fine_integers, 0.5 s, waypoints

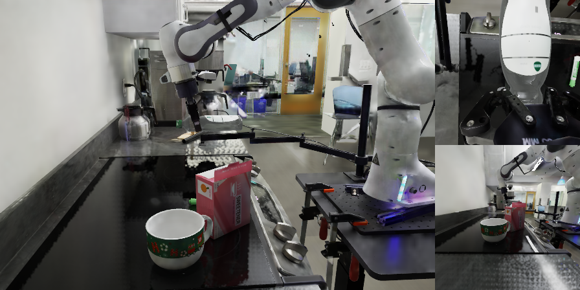R 573 -233 176, -25 -1 -97, -6 100 1, 58. Camera 581 823 424, -7 -96 -29, -100 7 0
57270,-23344,17580,884,-28900,-16,5783

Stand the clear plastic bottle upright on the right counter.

46642,-39072,27169,1570,-34736,-277,1729
